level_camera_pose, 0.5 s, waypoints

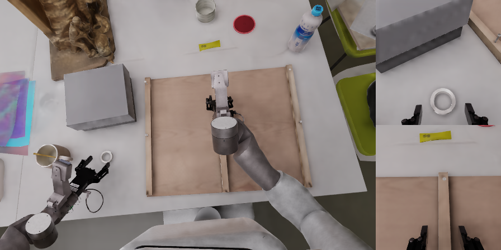R 34 787 304, -4 73 69, 100 1 5, 44. L -394 799 80, 26 62 74, 94 0 -33, 63. Camera 851, -9 96 25, 100 9 0
R508697326496573569600501505044 L401700270526562574594500467063

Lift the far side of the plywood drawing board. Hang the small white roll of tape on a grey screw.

R509707329497573569600501504039 L404708276526562574594500467061
